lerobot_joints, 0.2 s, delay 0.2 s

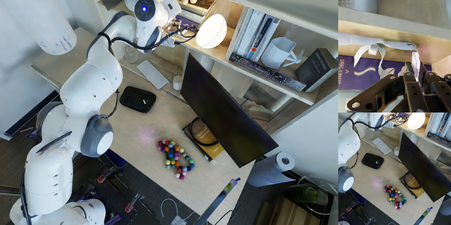R joints 16 40 -1 -60 11 148 -16, 883 245 496, 68 27 -68, -38 92 -1, 11. Camera 282 -257 1076, 35 29 -89, 64 -76 0
{"j1.pos": 15.8, "j2.pos": 39.6, "j3.pos": -1.5, "j4.pos": -60.3, "j5.pos": 11.1, "j6.pos": 147.9, "j7.pos": -15.7, "grip.pos": 13}

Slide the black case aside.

{"j1.pos": 15.8, "j2.pos": 36.1, "j3.pos": -1.7, "j4.pos": -62.9, "j5.pos": 10.9, "j6.pos": 146.2, "j7.pos": -15.1, "grip.pos": 37}
